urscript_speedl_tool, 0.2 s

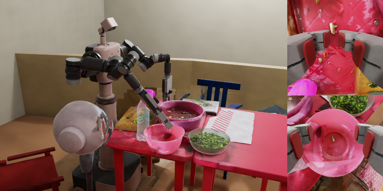R 124 671 1385, 55 81 20, 34 0 -94, 106. L 185 832 1972, 0 100 -3, -38 -2 -93, 27. Camera 844, 0 34 94, 100 0 0

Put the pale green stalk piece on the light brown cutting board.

speedl(in_tool([0.000, 0.000, 0.000, 0.00, 0.00, 0.00]), a=5) # right
rq_move(1) # right
speedl(in_tool([0.009, -0.010, 0.010, -0.01, 0.00, 0.04]), a=5) # left
rq_move(206) # left
